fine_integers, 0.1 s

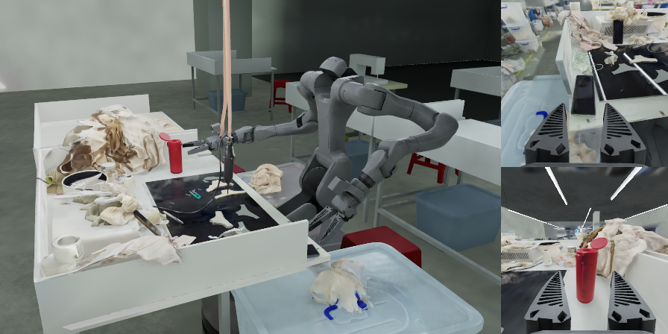R 526 -525 110, 99 0 -14, 0 -100 0, 119. L 277 425 55, 70 -4 -71, -6 -100 -1, 94. Camera 958 1626 803, -32 -88 -34, -94 34 0
52573,-52457,10959,-23685,14,-20609,11867,27659,42529,5463,28929,-922,11847,9449

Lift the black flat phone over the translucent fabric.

52575,-52448,10947,-23678,31,-20616,11998,27743,42375,5476,28862,-803,11954,9821
